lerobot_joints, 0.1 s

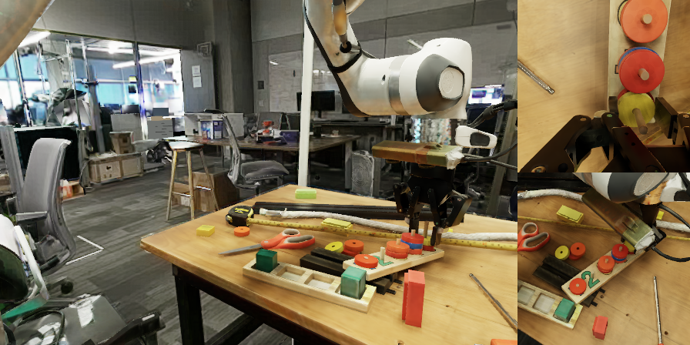R joints -4 39 -2 -92 1 126 3, 666 -72 41, -11 -1 -99, 15 99 -3, 36. Camera 63 -305 298, 63 74 -22, 76 -65 -3
{"j1.pos": -3.8, "j2.pos": 39.3, "j3.pos": -2.4, "j4.pos": -91.7, "j5.pos": 0.9, "j6.pos": 125.8, "j7.pos": 2.7, "grip.pos": 44}

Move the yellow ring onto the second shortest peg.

{"j1.pos": -3.6, "j2.pos": 36.7, "j3.pos": -2.4, "j4.pos": -92.6, "j5.pos": 0.8, "j6.pos": 124.1, "j7.pos": 2.8, "grip.pos": 0}
